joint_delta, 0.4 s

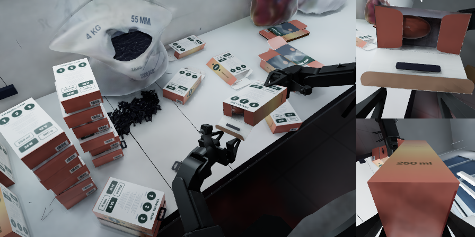R joints -49 55 81 -77 8 -14 -71, 407 -208 256, -3 100 6, 31 -5 95, 55. L joints 11 -14 -21 83 56 -55 -35, 365 -3 204, 17 -98 -3, -91 -17 38, 67. Camera 77 399 832, 54 -37 -75, -58 -82 -1

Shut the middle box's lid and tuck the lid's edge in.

R500500500500500502499495 L567465461584589588390501
